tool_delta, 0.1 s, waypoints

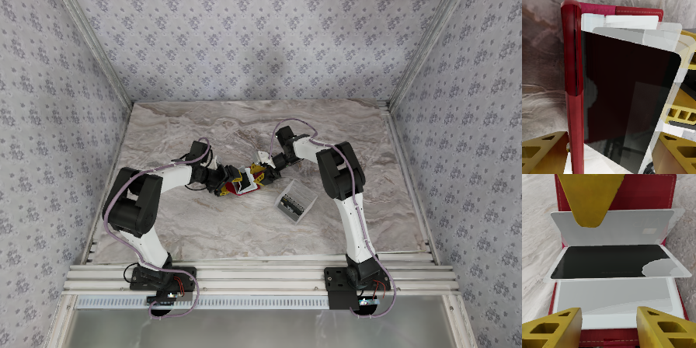R -21 930 526, -83 48 -28, -31 0 95, 35. L -94 911 485, 70 70 14, 63 -69 35, 51. Camera 955, 0 87 50, 100 0 0

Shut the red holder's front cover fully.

R497510475496502502499 L507525481494503506499
